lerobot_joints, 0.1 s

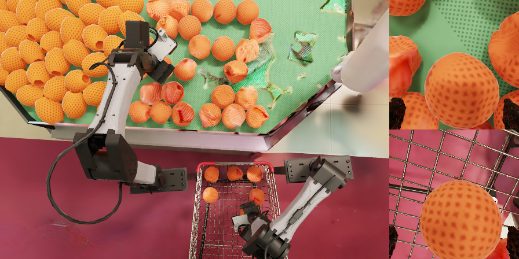R joints 137 191 85 23 4 34, -209 -62 -428, -4 14 -99, 97 23 0, 94. L joints -8 95 75 -47 1 38, 386 220 125, 38 -7 -92, -68 -70 -22, 83. Camera 15 30 896, 17 11 -98, -7 -99 -12
{"right_j1.pos": 137.2, "right_j2.pos": 190.8, "right_j3.pos": 84.6, "right_j4.pos": 23.4, "right_j5.pos": 3.8, "right_j6.pos": 33.8, "right_grip.pos": 100, "left_j1.pos": -7.6, "left_j2.pos": 95.4, "left_j3.pos": 75.5, "left_j4.pos": -47.0, "left_j5.pos": 1.3, "left_j6.pos": 38.2, "left_grip.pos": 88}

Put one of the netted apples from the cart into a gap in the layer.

{"right_j1.pos": 136.6, "right_j2.pos": 195.4, "right_j3.pos": 90.2, "right_j4.pos": 21.5, "right_j5.pos": 4.0, "right_j6.pos": 33.5, "right_grip.pos": 100, "left_j1.pos": -7.7, "left_j2.pos": 89.5, "left_j3.pos": 72.0, "left_j4.pos": -47.5, "left_j5.pos": 1.3, "left_j6.pos": 38.7, "left_grip.pos": 81}
